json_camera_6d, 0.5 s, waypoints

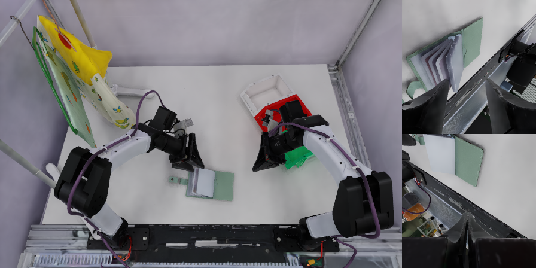R 178 105 903, -61 39 69, 79 29 54, 0. L -16 108 953, 75 37 56, 66 -29 -69, 49. Camera 972, -3 -48 -88
{"right": {"position": [0.178, 0.105, 0.903], "rotation": [-0.015, -0.874, 0.487, 0.792, 0.287, 0.539], "gripper": 0.000}, "left": {"position": [-0.016, 0.108, 0.953], "rotation": [0.092, -0.884, 0.459, 0.661, -0.291, -0.692], "gripper": 0.049}}

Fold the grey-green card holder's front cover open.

{"right": {"position": [0.178, 0.105, 0.903], "rotation": [-0.016, -0.874, 0.486, 0.792, 0.286, 0.540], "gripper": 0.000}, "left": {"position": [-0.032, 0.125, 0.958], "rotation": [0.119, -0.874, 0.471, 0.619, -0.305, -0.723], "gripper": 0.050}}
